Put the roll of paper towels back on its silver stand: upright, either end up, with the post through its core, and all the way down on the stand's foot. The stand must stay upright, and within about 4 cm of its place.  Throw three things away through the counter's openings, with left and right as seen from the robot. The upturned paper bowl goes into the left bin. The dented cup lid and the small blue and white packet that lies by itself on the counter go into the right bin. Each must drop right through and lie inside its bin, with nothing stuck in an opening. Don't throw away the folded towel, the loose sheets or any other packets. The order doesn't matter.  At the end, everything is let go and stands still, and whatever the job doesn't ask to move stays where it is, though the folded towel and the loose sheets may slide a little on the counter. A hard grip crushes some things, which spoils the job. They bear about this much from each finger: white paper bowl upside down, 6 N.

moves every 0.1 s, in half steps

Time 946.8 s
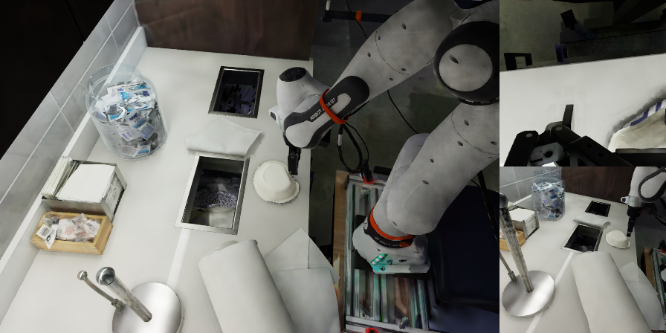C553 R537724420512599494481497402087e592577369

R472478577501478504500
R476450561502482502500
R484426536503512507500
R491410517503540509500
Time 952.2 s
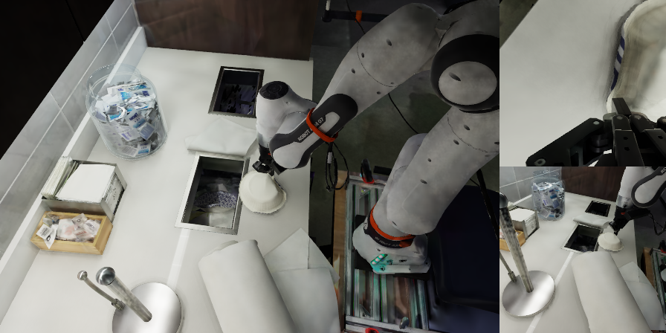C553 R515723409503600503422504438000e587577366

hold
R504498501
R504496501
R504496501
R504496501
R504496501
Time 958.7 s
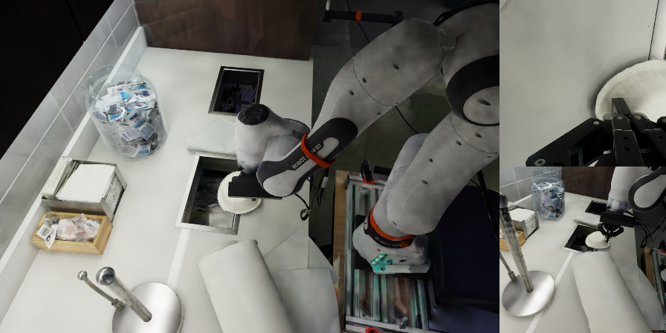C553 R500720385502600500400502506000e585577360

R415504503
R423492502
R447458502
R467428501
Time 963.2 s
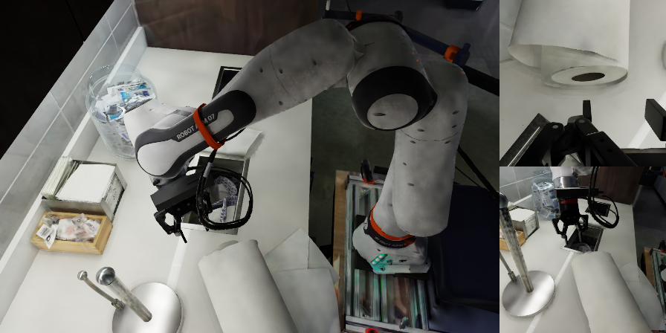C553 R465700344529585456415502448057e553587366

R495492493492498501500
R496498497
R500502500
hold
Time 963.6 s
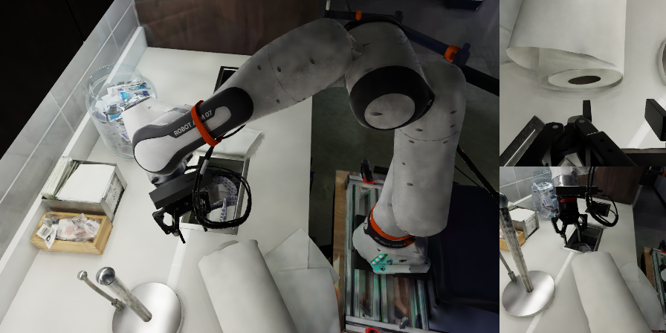C553 R465699344529584454415500447057e552588366

hold
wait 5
R503508494
R508516489
R516542474
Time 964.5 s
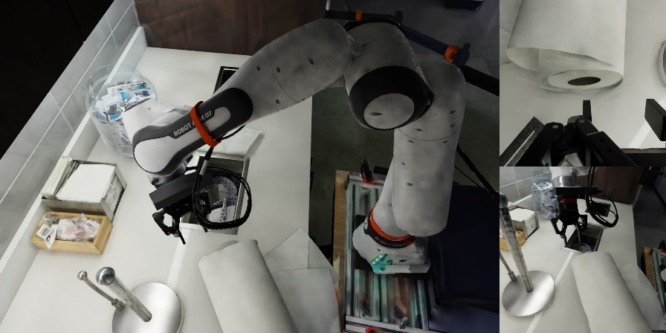C553 R465700343530583454415500447057e552588366

R524566461502500500500
R527580458
R529584456
R526574464
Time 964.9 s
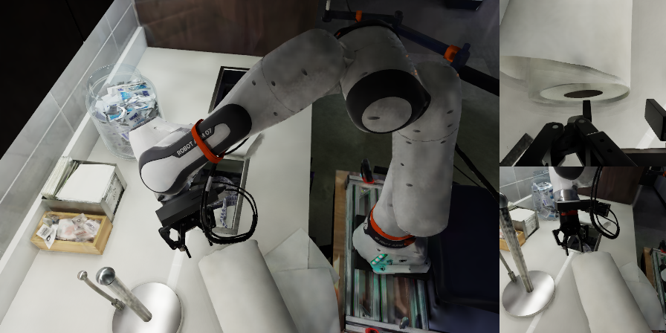C553 R468709337531583454415501447057e550589366

R523564471
R520552479
R515544484
R512530490
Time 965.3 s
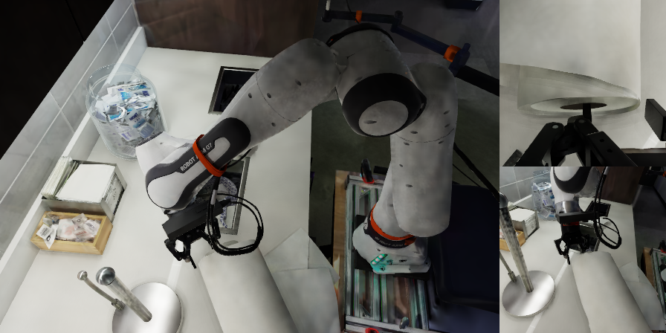C553 R471716333531583454415502447057e549590365

R507520493
R505514497
R504510499
R504510499
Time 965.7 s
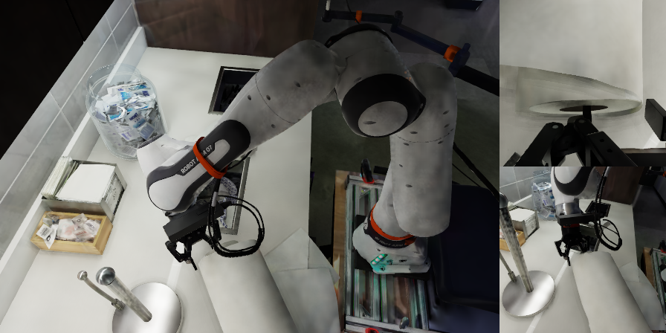C553 R471716333531583454415501447057e548590365

R504510499
R504510499
R504506499
hold
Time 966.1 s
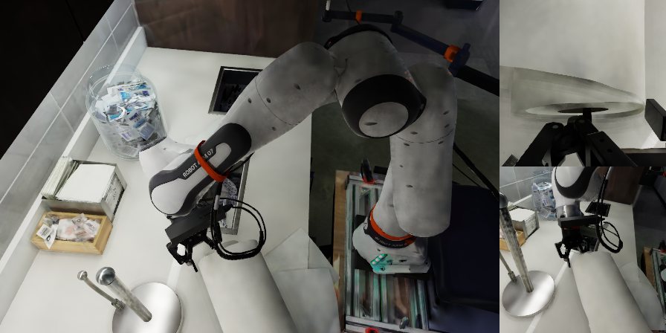C553 R471718332530584454415501447057e548590364

R502496502
R501494504
R501494504
R501494504
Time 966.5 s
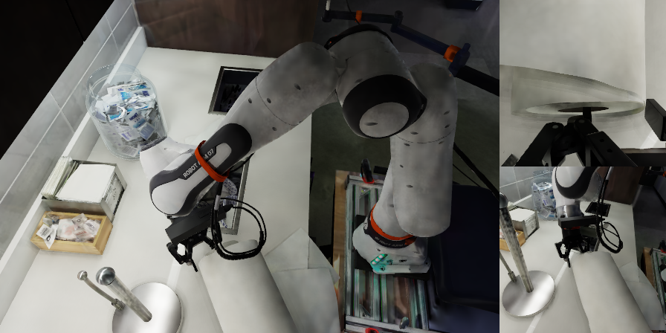C553 R471718333529584454415500447057e549590364

R504496503
R504498501
hold
hold
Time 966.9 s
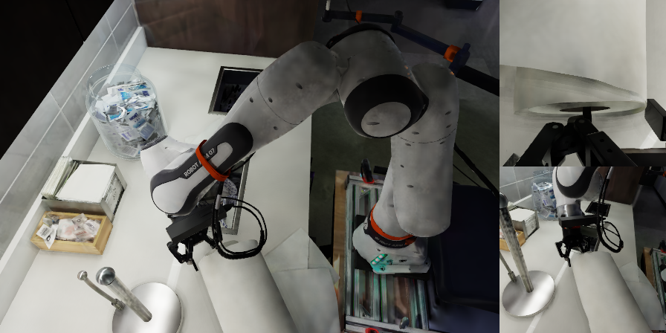C553 R471718333529584455415500447057e549590364

hold
hold
hold
R500500500500498500460
R500500500500498500460
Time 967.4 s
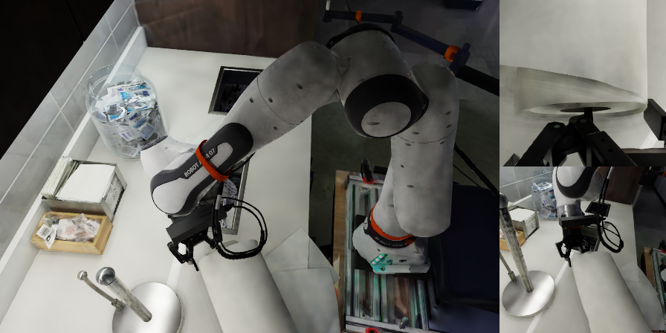C553 R471718333529584455415500447050e549590364

R500500500500498500460
R500500500500500500460
R500500500500500500464
R500500500500500498466
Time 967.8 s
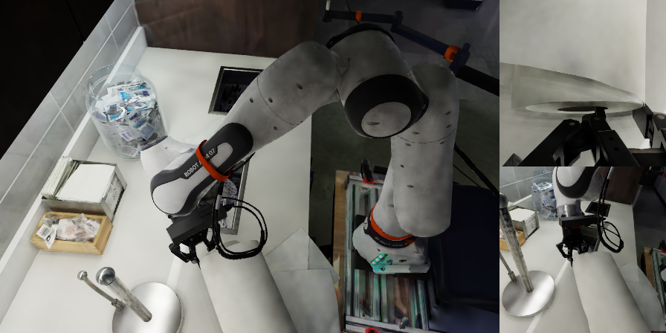C553 R471718333529584455416500446034e549590364

R500500500500500500466
R500500500500500498466
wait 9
R496500499
R496500499
R496500499
R496500501
hold
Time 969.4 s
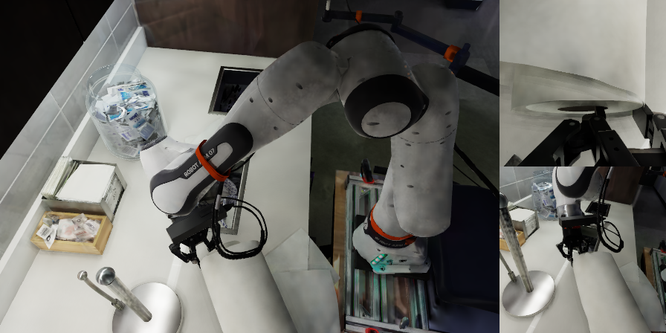C553 R472717333530584454416501446034e549590364

hold
hold
hold
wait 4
R503474496511500508490
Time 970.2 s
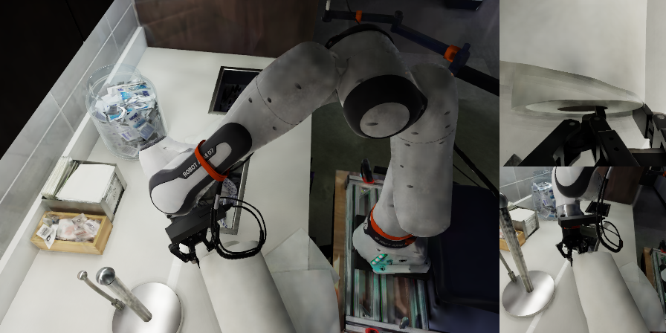C553 R471717333530584455416501446034e549590364

R506446491520500513490
R513406482535500524490
R521374471544500531490
R539356460549500536490
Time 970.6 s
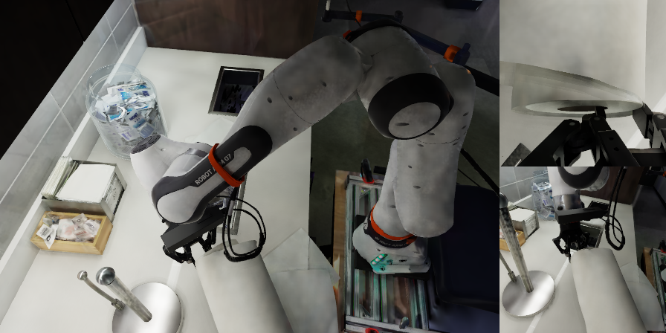C553 R470707330524592469416504445034e558585360

R552354454551502538490
R563362447551502538490
R568374444551502538490
R570386438551502538490
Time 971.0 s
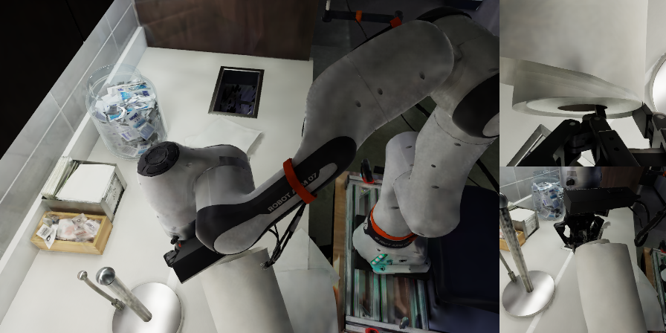C553 R475685320508600495416504446034e579578354

R571396432549500538490
R574406427549500536490
R575414423549500534490
R576422419549500534490
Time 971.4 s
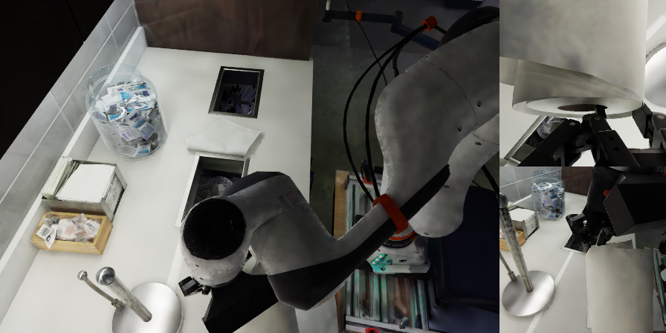C553 R484670307490597521415503447034e593577351

R575428413550500532490
R559416424548498530490
R544400438546498530490
R523384459539494524490
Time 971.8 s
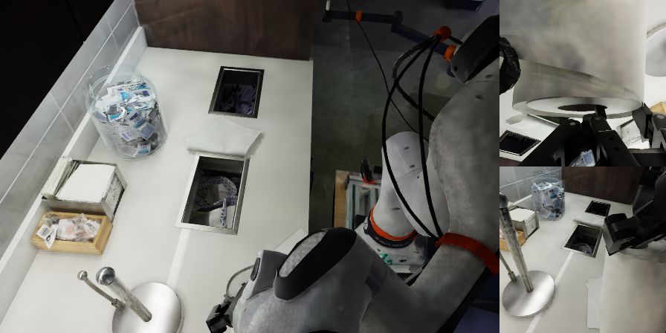C553 R494657297474585545415502448033e599577348

R509378471531492519490
R493404495522470516490
R482432513516450513490
R478458535513430508490
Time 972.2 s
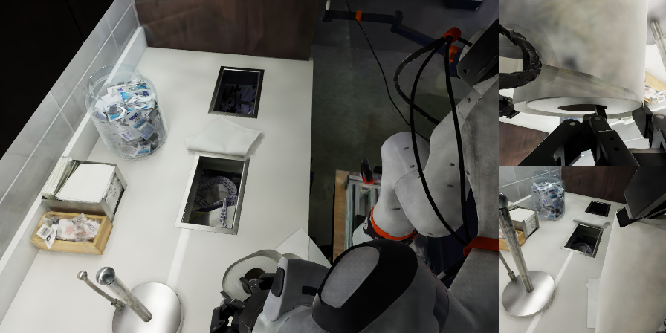C553 R492642295460577550421500438033e603578349

R481468554513416510490
R487472567512410512490e668538575
R495476572512406514490
R499478573512406516490
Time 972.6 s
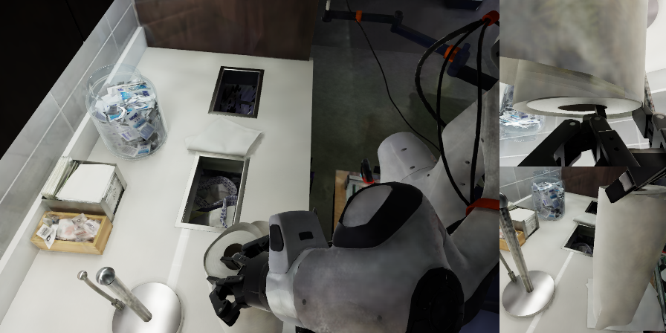C553 R487636301440573532452499412033e619580358

R501480571512404516490
R502484565510404516490
R501486559507404517490
R502484553503404517490
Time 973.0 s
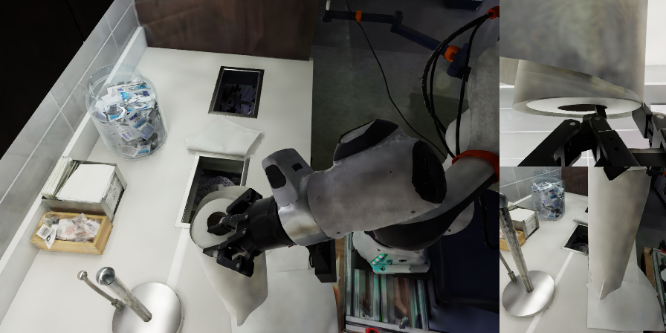C553 R483632312427568504493499400033e629586374

R503484547501404518490
R504480541499404518490
R502478537497404520490
R505474531495404521490
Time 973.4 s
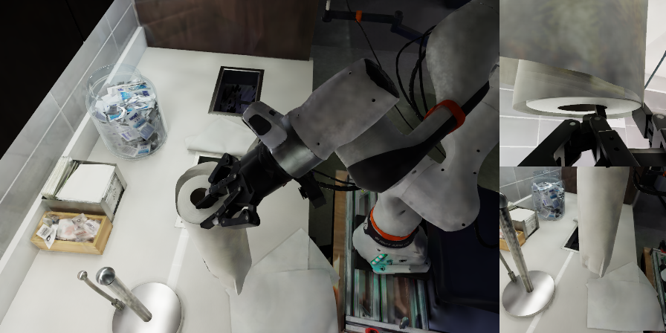C553 R479630322429565473535500406033e626594397

R506470525491404521490
R509466518489410519490
R510460516489416519490
R513458508489432517490
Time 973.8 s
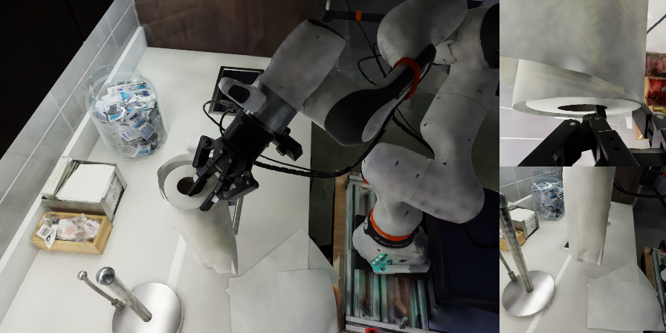C553 R477629328442560446568500427033e615608421

R514458502490448515490e456584572
R517462495492466513490e480550539
R518468491494478511490
R516474488496486510490
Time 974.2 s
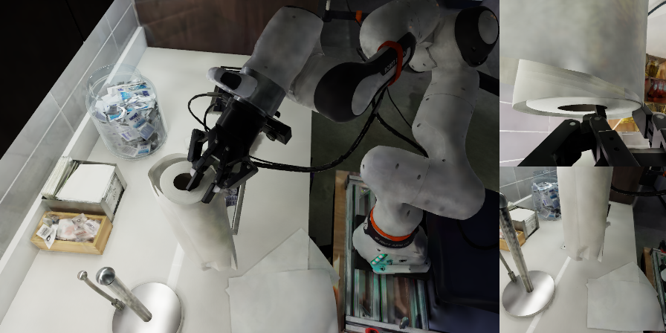C553 R478627330449558436578500437033e610617428

R514476488496490510490
R512476488496490510490
R512476488496490510490
R510478489497492508490
